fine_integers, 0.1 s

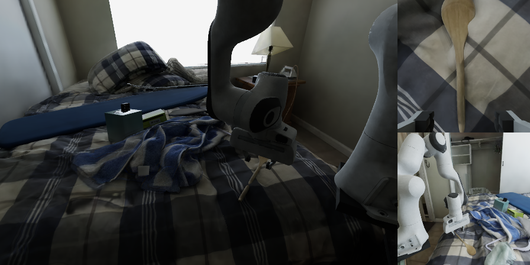R 273 -35 136, 2 -4 -100, -100 2 -2, 57. Camera 145 504 518, 49 -74 -46, -83 -55 -1
27336,-3522,13601,21905,-22267,693,5705

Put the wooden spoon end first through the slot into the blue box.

27724,-4062,9780,21628,-21569,1304,5640
